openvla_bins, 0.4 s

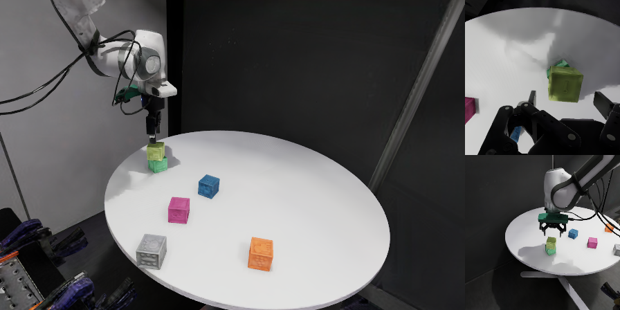R -279 -60 886, -10 88 46, -11 -47 87, 88. Camera 517, 11 -88 -45

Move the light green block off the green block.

128 129 131 127 131 131 255
